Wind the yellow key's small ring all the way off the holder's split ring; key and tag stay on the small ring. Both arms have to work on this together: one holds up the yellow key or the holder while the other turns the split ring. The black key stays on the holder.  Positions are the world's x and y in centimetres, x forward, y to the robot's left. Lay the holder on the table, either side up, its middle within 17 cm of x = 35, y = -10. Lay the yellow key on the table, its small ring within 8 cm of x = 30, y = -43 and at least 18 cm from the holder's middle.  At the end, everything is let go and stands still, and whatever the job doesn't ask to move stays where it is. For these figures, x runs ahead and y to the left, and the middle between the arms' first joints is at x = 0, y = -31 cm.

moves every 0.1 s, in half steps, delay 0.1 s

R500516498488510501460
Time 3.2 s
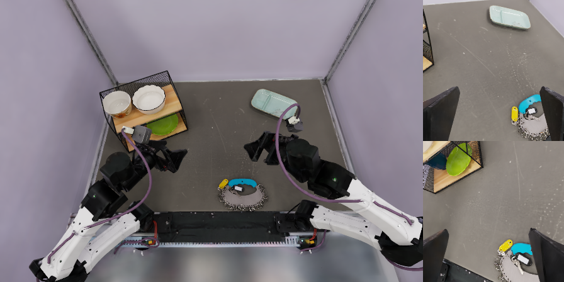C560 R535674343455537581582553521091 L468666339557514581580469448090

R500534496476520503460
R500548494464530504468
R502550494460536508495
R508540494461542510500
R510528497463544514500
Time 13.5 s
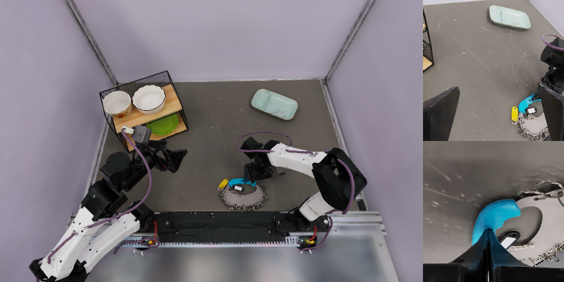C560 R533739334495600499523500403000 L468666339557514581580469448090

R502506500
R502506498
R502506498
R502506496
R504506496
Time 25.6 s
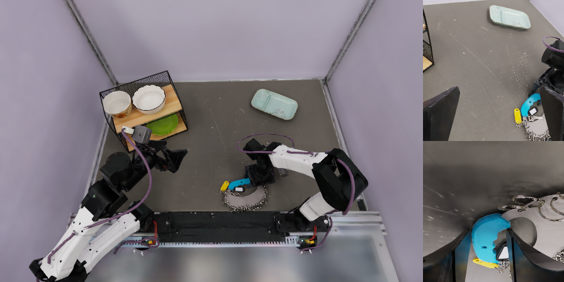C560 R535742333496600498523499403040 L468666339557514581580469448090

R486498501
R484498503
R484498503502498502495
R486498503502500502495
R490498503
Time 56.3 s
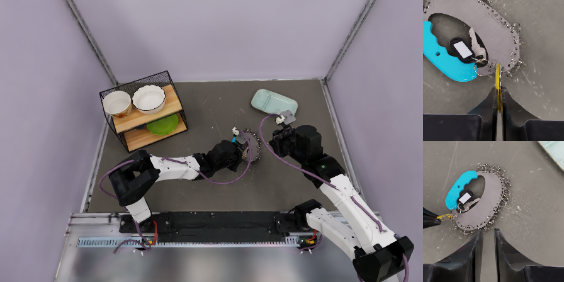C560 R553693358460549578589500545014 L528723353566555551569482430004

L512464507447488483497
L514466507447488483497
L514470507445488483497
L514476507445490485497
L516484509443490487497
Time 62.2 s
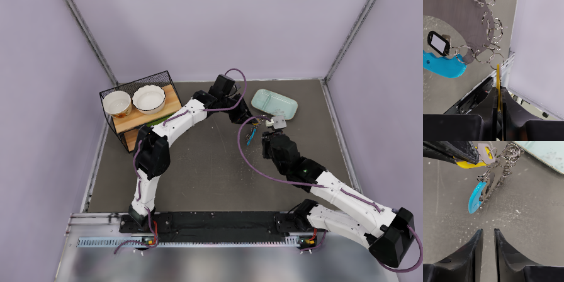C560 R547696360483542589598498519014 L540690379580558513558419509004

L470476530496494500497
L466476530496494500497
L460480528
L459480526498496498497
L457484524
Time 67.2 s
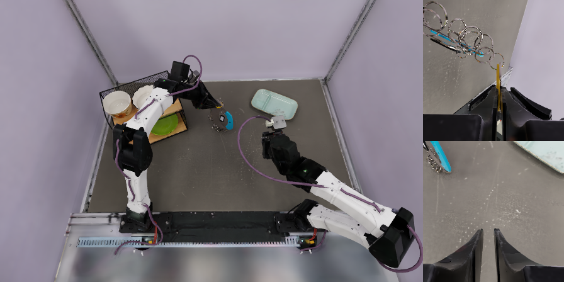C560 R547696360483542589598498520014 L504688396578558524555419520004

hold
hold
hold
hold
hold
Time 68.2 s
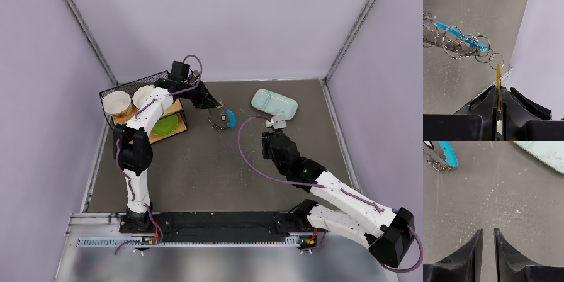C560 R547696360483542589598498520014 L504688396578558524555419520004

hold
hold
hold
hold
hold
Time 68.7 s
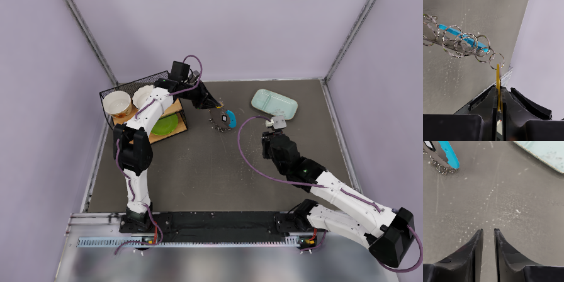C560 R547696360483542589598498520014 L504688396577559524555419520004

L506502504
L513506511
L519510517
L523516521500498498497
L529518522
L535516522
L543510526
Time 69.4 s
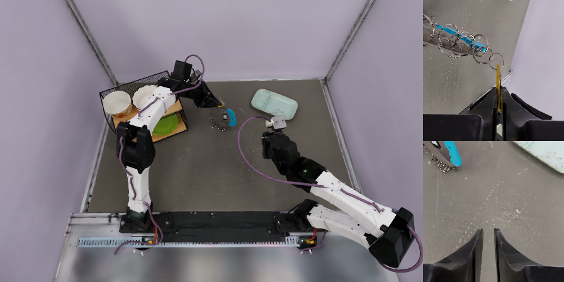C560 R547696360483542589598498520014 L506690399577559524555419520004

L545510528
L549512525502496496497
L549514521500494496497
L553518511500494496497
L556518507500494496497
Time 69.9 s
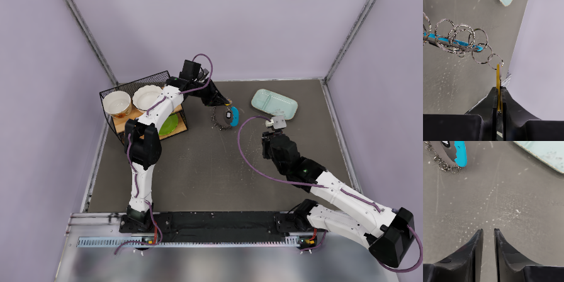C560 R547696360483542589598498520014 L514692402578558525555418519004

L558520499500494496497
L556524493500494496497
L553530487500494496497
L549536481500494496497
L543536474500494496497
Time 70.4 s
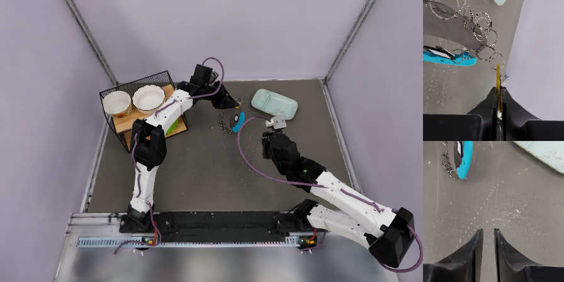C560 R547696360483542589598498520014 L526696399578557525554418519004

L540528470502494496497
L534516466504492494497
L528504463506492492497
L522490461509492490497
L518478463511492489497
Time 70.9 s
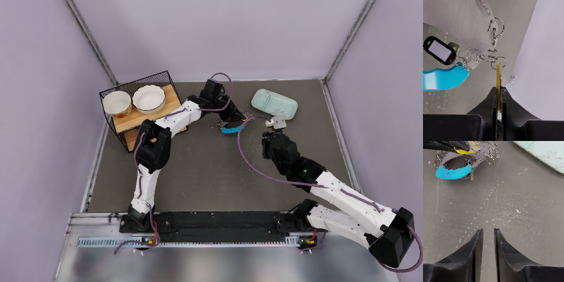C560 R547696360483542589598498520014 L532708392577560523555420523004

R498510504496494500506 L516472465513492487497
R496522506492488498506 L514476463513492487497
R493532510490484495500 L512480463513494489497
R493538512488480495500 L510484462511494489497
R489536511488478495500 L506484466511494489497
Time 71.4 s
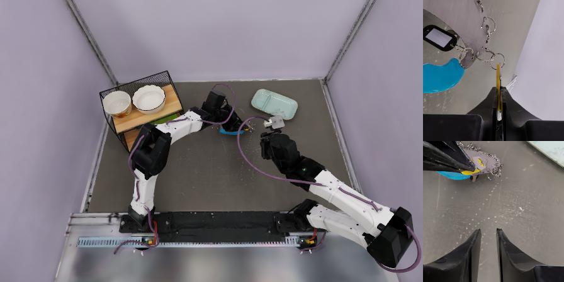C560 R546700360479547586597498524019 L534712383578558524554419522004

R487528513490476497500 L502486468511494489497
R483526513492476500500 L500486472511494489497
R485524515494476500500 L499484476511494487497
R485514513498482500500 L501476484511494489497
R487512513498482500500 L501478486511494489497
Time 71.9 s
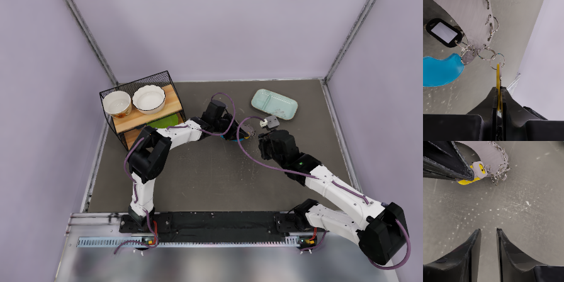C560 R546708361472557577593498536019 L534716376578557526552418522004

R487508513498484502500 L501478488509494490497
R491510516498484502500 L499482484509496490497
R493502514502488502500 L499480488506496492497
R491500514502488502500 L497482488506496492497
R491498514502488502500 L497482490506496492497
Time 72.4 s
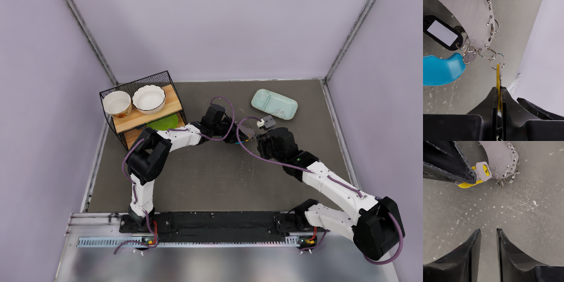C560 R545711362467560572590499543019 L534717374579555527551417521004

R493504516500488502500 L497482488506496492497
R493504516500490502500 L499478488506496492497
R493496516504492502500 L498472492506496492497
R493488514506494502500 L500470494506496492497
R495484516508496504500 L500468498508496492497
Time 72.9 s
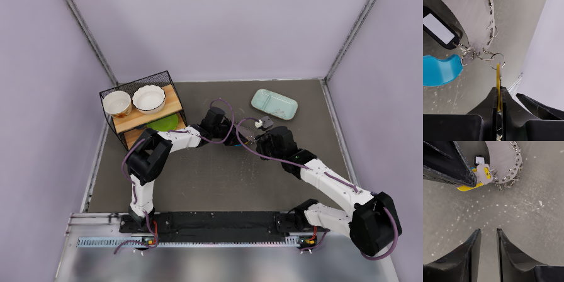C560 R544715362463563568588500548019 L533719373579556526552417521004

R497482516508498504500 L500470498506496492497
R497482516508500504500 L500470496506496492497
R497484516508500502500 L498470496506496492497
R497484514508500502500 L500472498506496492497
R499488510 L502480500504498494497
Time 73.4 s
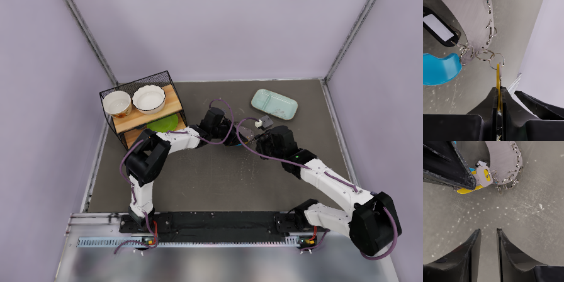C560 R544714362462562569587499549019 L533717372579554528550416520004

R500490508 L502492502
R500494504 L500504500
R498496502 L500508498
L498508498
L498508498
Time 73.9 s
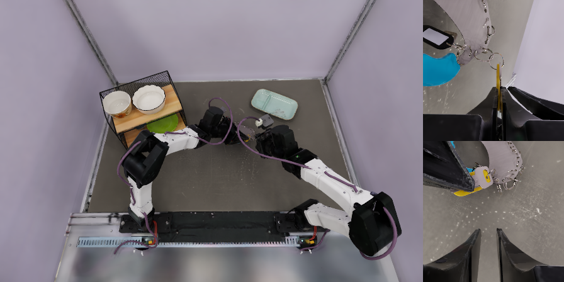C560 R544713364462560570587499549019 L533714373580551530548414519004

L498508498
L500508498
L500506498
L500506498
L500506500
L500506498
L500506500
L500506498
L500506498
L500506498
L500506500
L500506500
L500506498
L500504500
L498502502500508502497
L498500502500516504497
L496494506500526506497
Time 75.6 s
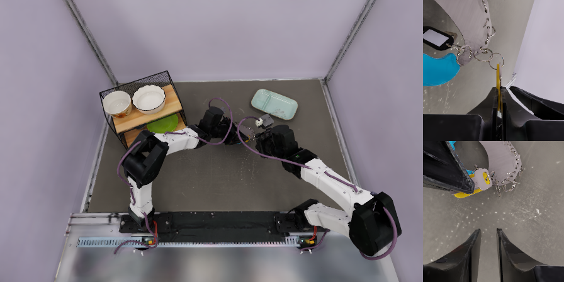C560 R543713364462560570587499549019 L533715372580552529548414519004

L498486508500534506497
L491480514502538508497
L485484513500542508497
L482488507497546510497
L480492501495550512497
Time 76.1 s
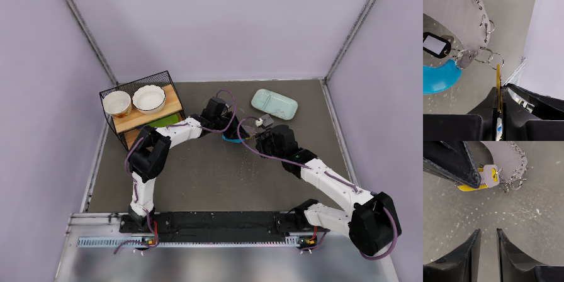C560 R543713364462560570587499549019 L535712375583554514554416507004

L476494497495552514497
L474494493493552514497
L473494488491550514497
L469496484489546513497
L467498480487542511497
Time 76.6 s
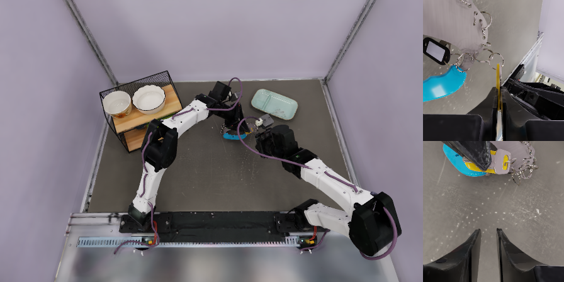C560 R543713364462560570587499549019 L535710379580559493559420489004

L465498478485536511497
L465498476486526507497
L467498474486516505497
L469496474484510503497
L477490483488506501497
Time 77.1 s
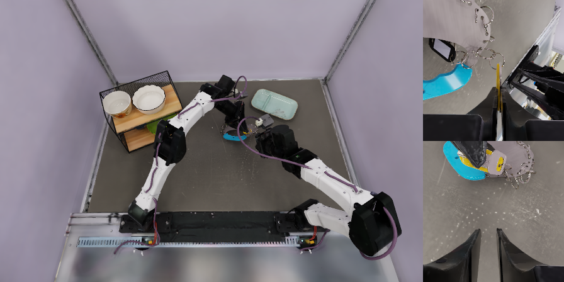C560 R543713364462560570587499549019 L534711378574564480560423480004

L482488491490502499497
L484488493490502497497
L488490495492500498497
L492492498
L498494498
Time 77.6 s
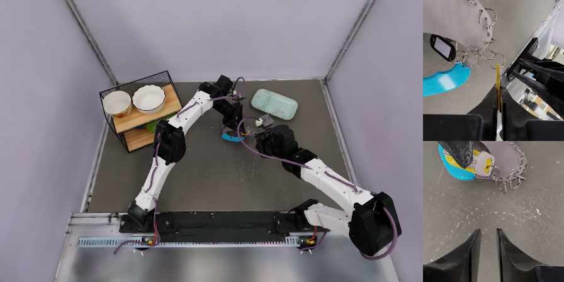C560 R543713364462560570587499549019 L531710377574563476560422482004

L502496498
hold
hold
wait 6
R499502510506490506494
R497502522513482511494
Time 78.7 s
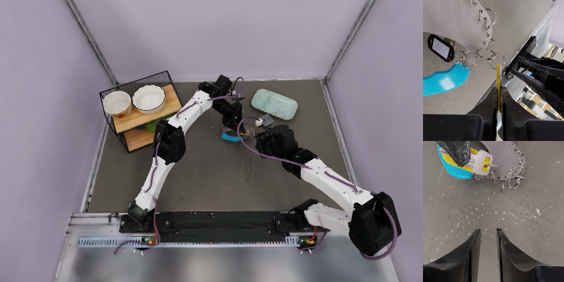C560 R543713364461560570587499549019 L531710377574562475560422483004

R494504532521472515495
R490510534527466518500
R480514529527462520500
R474508529527462520500
R471498522527466518500
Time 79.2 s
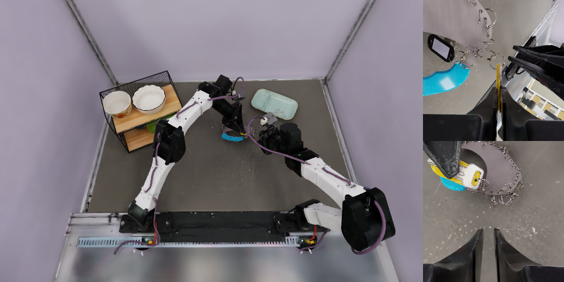C560 R544714370449551570581502558014 L531710377574562475560422483004

R473494517523470515500
R475494511521474513500
R479500509517478511500
R484506507515480511500
R486508503514480509500
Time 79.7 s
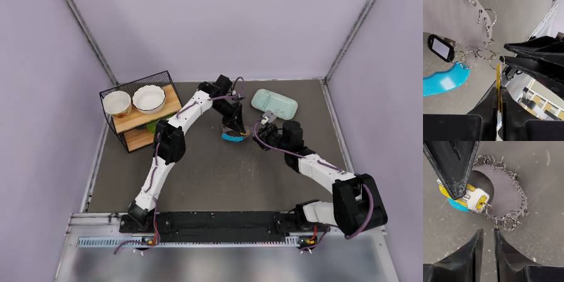C560 R540714375436539566573502569014 L531710377574562475560422483004

R490508501512484509500
R492506496510486507500
R494504492506490504500
R499506488504492502500
R501510488
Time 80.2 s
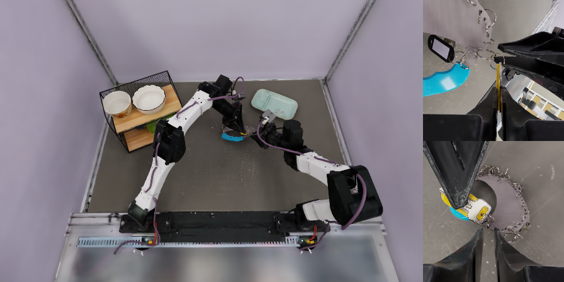C560 R538714377431534564568501573014 L531710377574562475560422483004

R503510488
R503510488
R503512490
R500508492
R500502496
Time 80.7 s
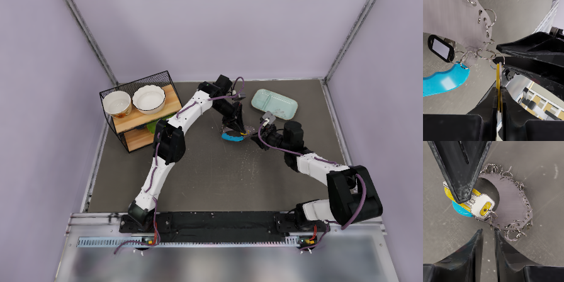C560 R538715376430533563567501574014 L531710377574562475560422483004

hold
hold
hold
R500502506502498502500
R497504510502494502500
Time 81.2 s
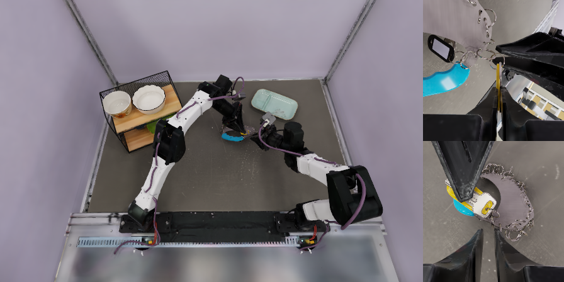C560 R538715376429533562566501575014 L531710377574562475560422483004

R495506510502494502500
R491506510502494502495
R485500511504496504495
R485502511
R487500509
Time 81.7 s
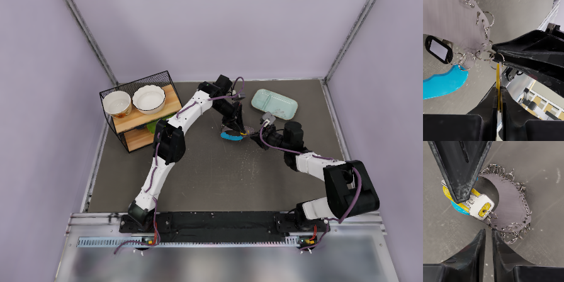C560 R538716377427530561564500577009 L531710377574563476560422482004

R490500503
R492500502
R492500500
R492500500
R492500500
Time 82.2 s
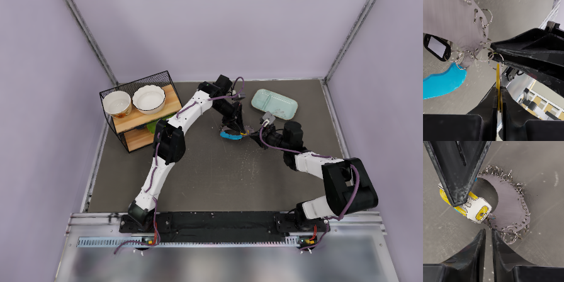C560 R538716378427529562564499577009 L531710377574563476560422482004

R494500502
R496500502
R496500502
R496500502
hold
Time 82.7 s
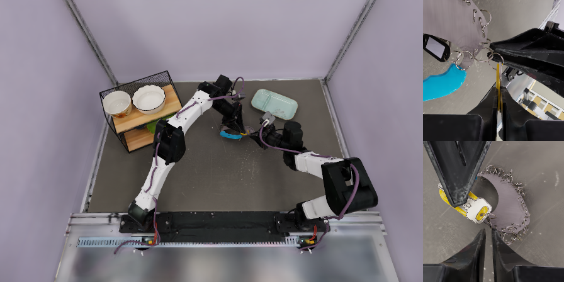C560 R537716378427529561564500577009 L531710377574563476560422482004

R498496502
R500494504
R500494504
R502494502
R502496502
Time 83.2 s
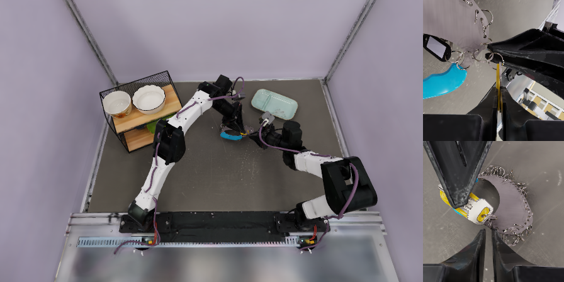C560 R537717378427530561564501577009 L531710377574563476560422482004

hold
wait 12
R506496498
R512496497500498500500
R510496497
R510500495500494500500
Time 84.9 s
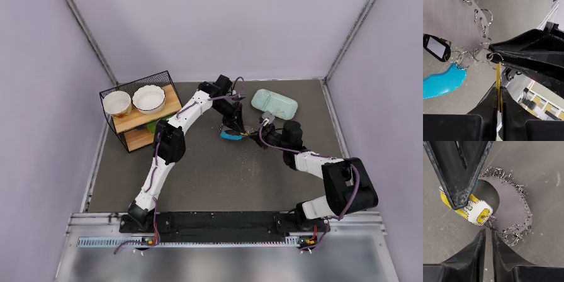C560 R537716378427530561564501576009 L531710377574562475560422482004

R512500495500490500500
R508502494500490500500
R504500494500492500500
R498502494500492500500
R498502494500494500500
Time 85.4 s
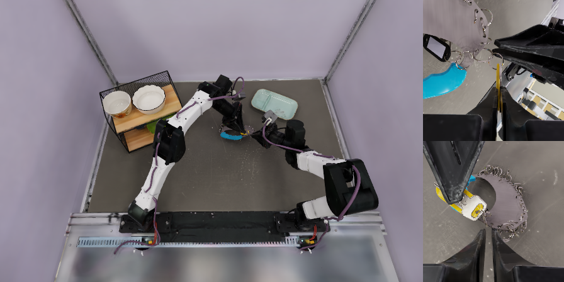C560 R539715378426530560563501577009 L531710377574562475560422482004

R498500494
R498500496
hold
hold
hold
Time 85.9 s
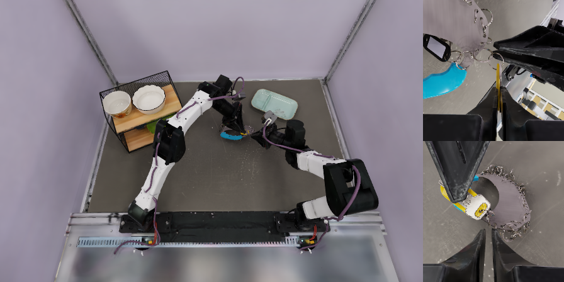C560 R539715378425530559562501579009 L531710377574562475560422482004

hold
hold
hold
R500502506500488500505
R497502512500478500505
R495504510500478500500
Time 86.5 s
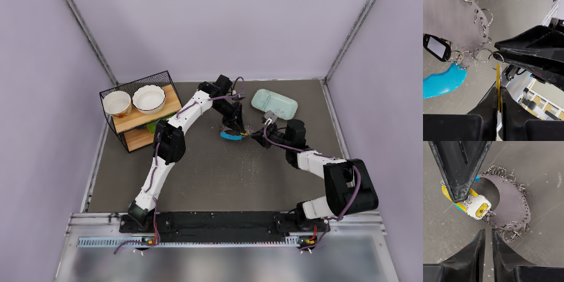C560 R539714378423529557560500580011 L531710377574562475560422482004

R488518503496482500500
R482526491492488500500
R480526495492494500500
R478522501494496500500
R482520501
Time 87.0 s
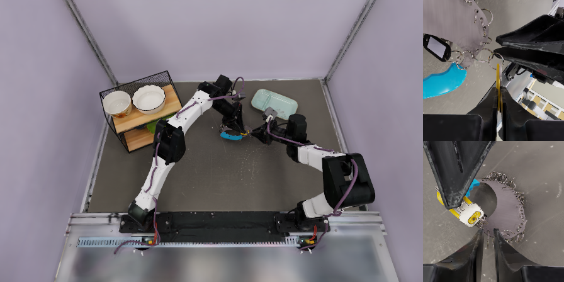C560 R539714380419528552554500584013 L531710377574562475560422482004

R484518501
R488512501
R488510501
R488510501
R488510501
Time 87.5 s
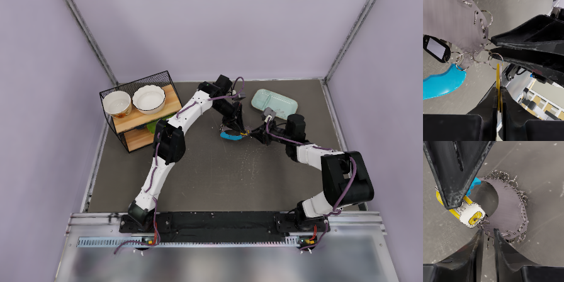C560 R538715380419529551553500585013 L531710377574562475560422482004

R492510502
R498506504
R502500504
hold
hold
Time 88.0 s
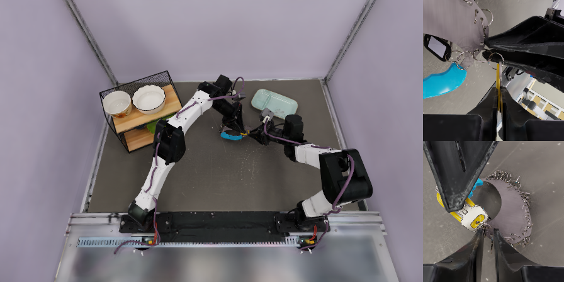C560 R536716380419529550553500585013 L531710377574562475560422482004

hold
hold
hold
R498500498500500500495
R498500498500500500495
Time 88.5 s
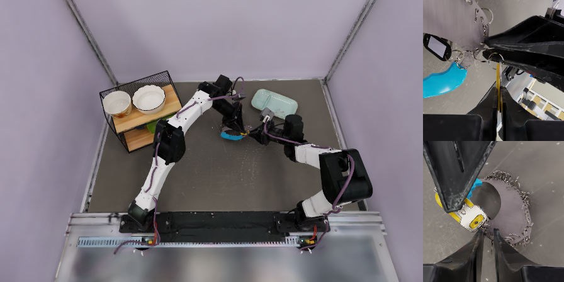C560 R536716381419529551553501585012 L531710377574562475560422482004

R496500496500500500488
R498500496500500500492
R500502496
R500502496
R500502496
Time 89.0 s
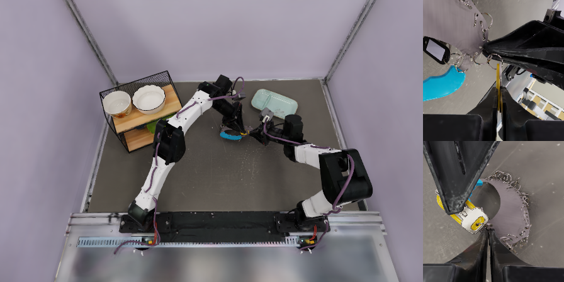C560 R536716381419529551553501585004 L531710377574562475560422482004

R500502496
R500502496
R500502496
R500502496
R500502496
R500502496
R500502496
R500502496
R500502496
R500502496
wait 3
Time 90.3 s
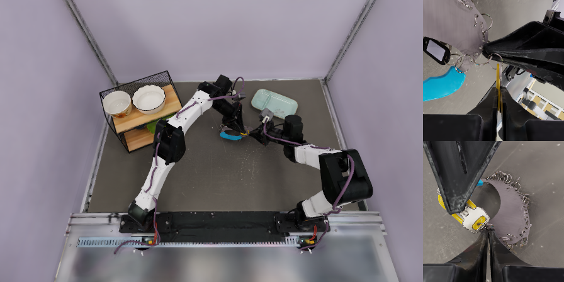C560 R536716380419529551553500585004 L531710377574562475560422482004

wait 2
L498500498500494500497
L498500498500486500497
L498500496502476498497
L500492500506470496497
R500496502 L504486508512462497497
